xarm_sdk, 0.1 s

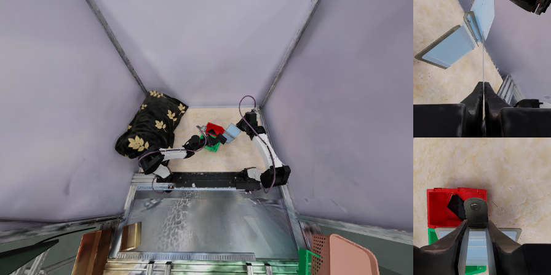R 346 -240 247, 78 3 -63, -36 -80 -48, 20. L 235 -83 210, 51 -86 -9, -50 -38 78, 1. Camera -165 -26 972, 49 3 -87, 0 -100 -4
right.set_servo_cartesian([346.2, -240.5, 247.4, -142.3, -37.7, -49.4])
right.set_gripper_position(199)
left.set_servo_cartesian([235.2, -83.4, 210.1, 96.4, -38.1, 26.9])
left.set_gripper_position(6)

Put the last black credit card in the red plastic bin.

right.set_servo_cartesian([346.2, -240.5, 247.3, -142.4, -37.6, -49.3])
right.set_gripper_position(0)
left.set_servo_cartesian([234.0, -45.2, 210.9, 103.8, -39.9, 19.2])
left.set_gripper_position(0)
